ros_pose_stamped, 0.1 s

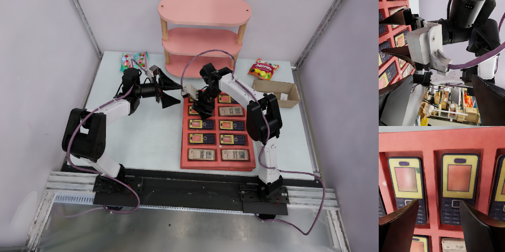R 343 -34 78, -11 45 -89, 99 1 -12, 59. L 333 77 229, 32 -94 -13, 8 -11 99, 85. Camera -199 10 946, 47 1 -88, 6 -100 2
right_pose: {position: {x: 0.3434, y: -0.0339, z: 0.0776}, orientation: {x: -0.692, y: -0.681, z: -0.121, w: 0.206}}
right_gripper: {position: 0.0591}
left_pose: {position: {x: 0.3334, y: 0.0771, z: 0.2287}, orientation: {x: 0.739, y: 0.139, z: 0.095, w: 0.653}}
left_gripper: {position: 0.0850}

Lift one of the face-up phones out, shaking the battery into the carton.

right_pose: {position: {x: 0.3691, y: -0.0205, z: 0.0844}, orientation: {x: -0.679, y: -0.683, z: -0.184, w: 0.196}}
right_gripper: {position: 0.0586}
left_pose: {position: {x: 0.3131, y: 0.0564, z: 0.2490}, orientation: {x: 0.712, y: 0.074, z: 0.057, w: 0.695}}
left_gripper: {position: 0.0858}
